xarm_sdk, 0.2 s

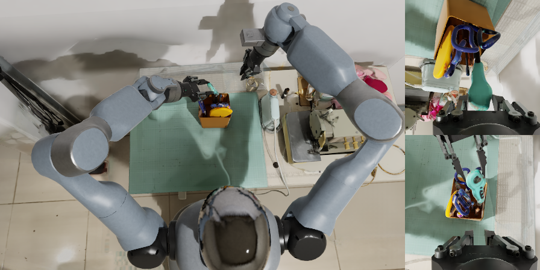R 545 -108 312, -1 26 -97, 100 8 1, 19. L 529 9 267, 35 -66 -66, 92 38 11, 40. Camera 37 49 1267, 29 0 -96, -5 -100 -1
right.set_servo_cartesian([544.8, -108.1, 311.7, 179.7, -15.0, 94.5])
right.set_gripper_position(153)
left.set_servo_cartesian([529.4, 9.1, 266.6, 170.7, 48.0, 105.7])
left.set_gripper_position(328)

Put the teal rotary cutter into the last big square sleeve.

right.set_servo_cartesian([545.1, -107.9, 311.7, 179.7, -15.0, 94.6])
right.set_gripper_position(157)
left.set_servo_cartesian([529.2, 9.0, 262.4, 170.6, 48.0, 105.6])
left.set_gripper_position(0)
